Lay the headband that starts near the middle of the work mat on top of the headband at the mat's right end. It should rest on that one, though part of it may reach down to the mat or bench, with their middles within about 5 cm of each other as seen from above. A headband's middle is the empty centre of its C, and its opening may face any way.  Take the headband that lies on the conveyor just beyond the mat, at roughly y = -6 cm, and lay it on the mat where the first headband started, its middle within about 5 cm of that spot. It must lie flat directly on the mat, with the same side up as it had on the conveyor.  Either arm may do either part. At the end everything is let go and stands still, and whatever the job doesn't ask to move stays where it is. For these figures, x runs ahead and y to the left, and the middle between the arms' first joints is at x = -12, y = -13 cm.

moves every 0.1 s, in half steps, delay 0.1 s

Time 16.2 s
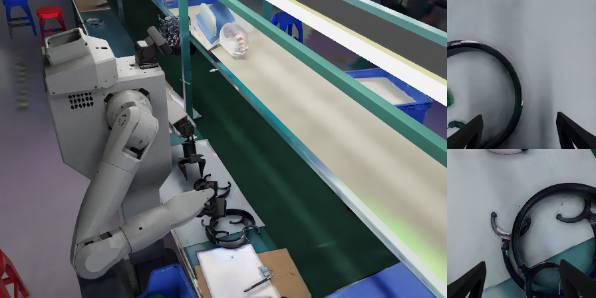C534 R487795574504585552600498494083e394762488 L466801641516588455406499465083e391731748

R492490493501498503507e490498503 L499484508500500500507
R496502498
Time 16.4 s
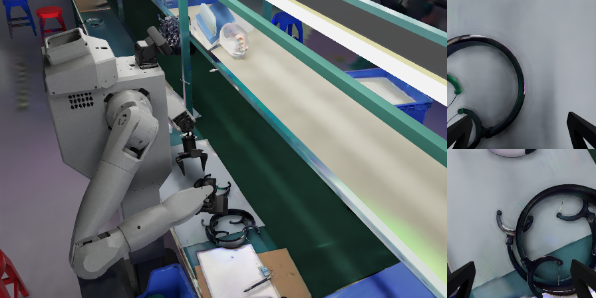C534 R487793572504585552600499494089e394761487 L466799642516588455406499465089e390729749

R496504500
R496502498
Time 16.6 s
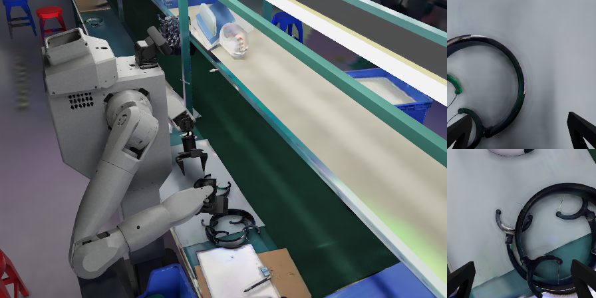C534 R487793572504585552600499494089e394762487 L466799642516588455406499465089e390729749

hold
hold
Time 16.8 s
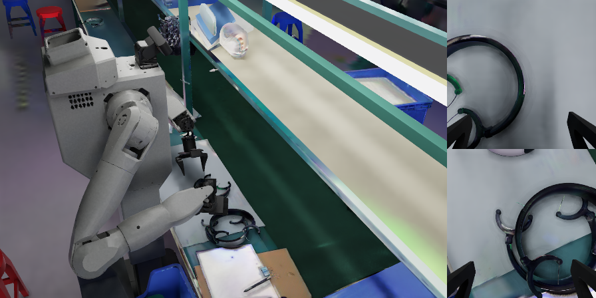C534 R487793573504585552600499494089e394762487 L466799642516588455406499465089e390729749

hold
hold
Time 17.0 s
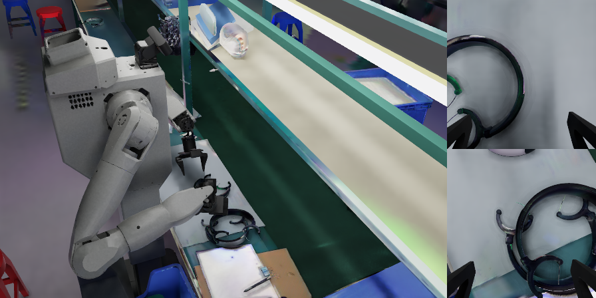C534 R487793573504585552600499495089e394762487 L466799642516588455406499465089e390729749

hold
hold
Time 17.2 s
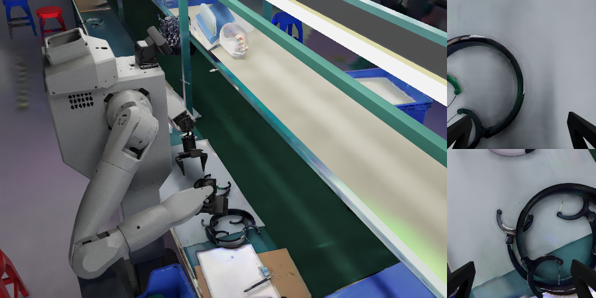C534 R487793572504585552600499495089e394762487 L466799642515588455406499465089e390729749

hold
hold
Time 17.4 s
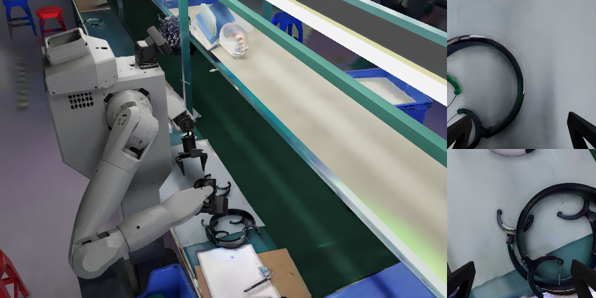C534 R486794572503585552600499495089e394762487 L466799642515588455406499465089e390729749

hold
hold
